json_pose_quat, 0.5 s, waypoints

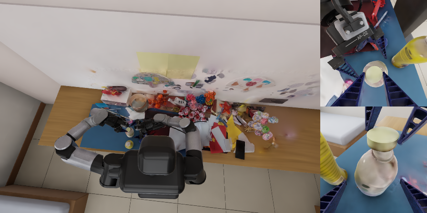R 260 214 53, -28 88 -38, 95 32 4, 103. L 265 233 144, -22 -55 -81, -95 32 5, 37. Camera 66 -43 1244, 34 2 -94, 2 -100 -1
{"right": {"position": [0.260, 0.214, 0.053], "rotation": [0.441, -0.478, -0.681, -0.337], "gripper": 0.103}, "left": {"position": [0.265, 0.233, 0.144], "rotation": [0.265, 0.562, -0.766, 0.163], "gripper": 0.037}}

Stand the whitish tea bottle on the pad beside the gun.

{}
